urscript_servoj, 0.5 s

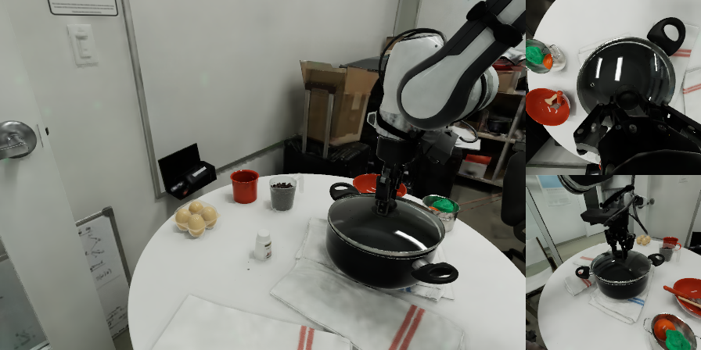R joints -6 33 -6 -116 6 148 -15, 574 -125 155, -4 1 -100, 2 100 1, 47. Camera 453 513 525, 52 -73 -45, -81 -59 1
servoj([-0.1112, 0.5763, -0.1081, -2.0246, 0.0965, 2.5745, -0.2568])
rq_move(112)

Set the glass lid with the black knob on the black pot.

servoj([-0.1146, 0.6020, -0.1033, -2.0044, 0.0992, 2.5758, -0.2577])
rq_move(235)
